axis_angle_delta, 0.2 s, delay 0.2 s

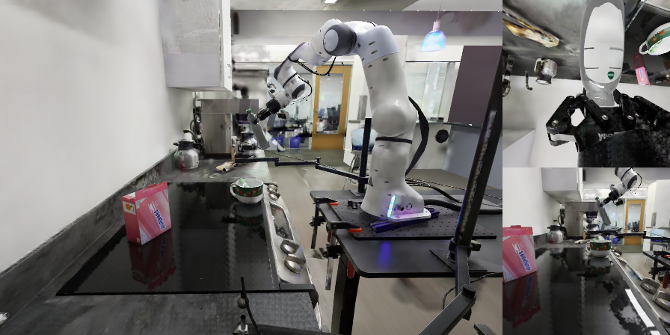R 465 -524 322, 79 15 -60, -19 98 -1, 62. Camera 490 814 433, -1 -96 -27, -100 1 0

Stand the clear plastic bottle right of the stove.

position: 0.8 -4.6 -4.3; rotation: 0.23 -0.97 -0.01 9.1; gripper: 2.2
